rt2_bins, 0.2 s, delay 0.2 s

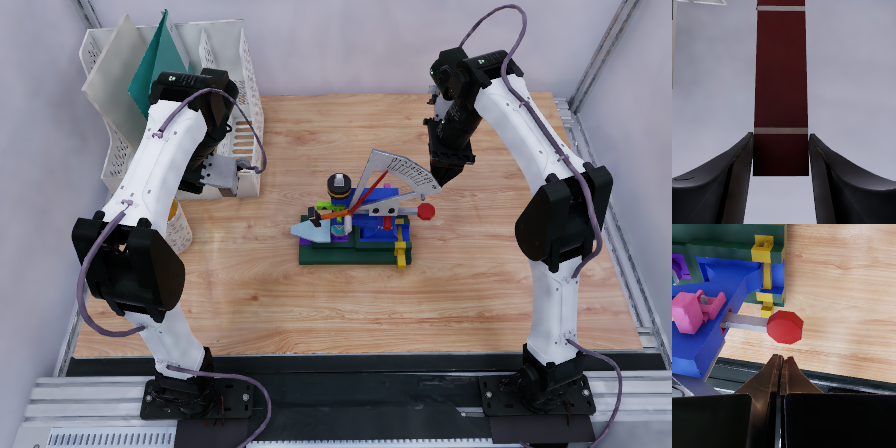R 353 -136 184, 6 19 -98, 0 -98 -19, 0. L 320 379 276, 14 60 -78, -99 5 -14, 35. Camera -200 51 920, 53 0 -85, -1 -100 -1

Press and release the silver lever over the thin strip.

0 127 128 120 128 128 129 255 117 125 130 96 105 155 255
